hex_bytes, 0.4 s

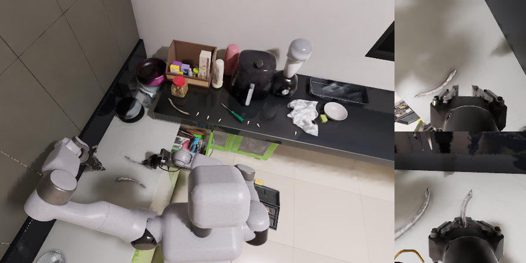R -320 1257 535, -86 50 8, 9 1 100, 10. L -496 1126 453, 13 98 12, -65 0 76, 27. Camera 1268, 1 85 52, 100 -2 0

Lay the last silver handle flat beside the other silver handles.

7FB7FE8018027FD7FFADB800800800800800800ACF
